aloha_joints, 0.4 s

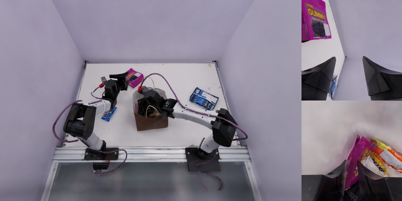R joints 57 90 66 -17 -2 25, 220 68 161, 38 64 -67, 62 -71 -33, 24. L joints -14 93 41 39 -4 -91, 454 168 182, 96 -16 -23, 23 -4 97, 64. Camera -163 14 969, 49 -1 -87, -1 -100 1
[-0.246, 1.629, 0.719, 0.678, -0.076, -1.589, 0.72, 0.987, 1.579, 1.146, -0.292, -0.029, 0.434, 0.27]

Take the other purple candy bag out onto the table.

[-0.246, 1.629, 0.719, 0.678, -0.076, -1.589, 0.73, 0.990, 1.577, 1.148, -0.332, -0.021, 0.426, 0.00]
